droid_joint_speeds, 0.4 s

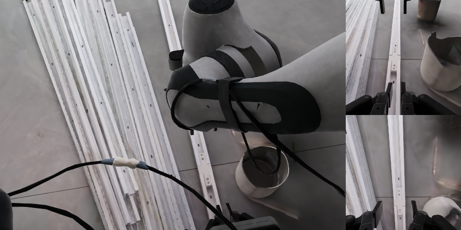R joints 4 10 33 -131 -2 130 26, 384 -84 123, -15 -4 -99, 22 -98 1, 50. L joints -86 31 0 -116 59 117 -143, 211 -138 67, 76 18 -63, 24 -97 0, 17. Camera 47 -35 883, 43 2 -90, 6 -100 0

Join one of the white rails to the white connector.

[-0.01, 0.01, 0.01, 0.00, 0.00, 0.00, 0.00, 0.44, 0.00, 0.00, 0.00, 0.00, 0.00, 0.00, 0.00, 0.80]
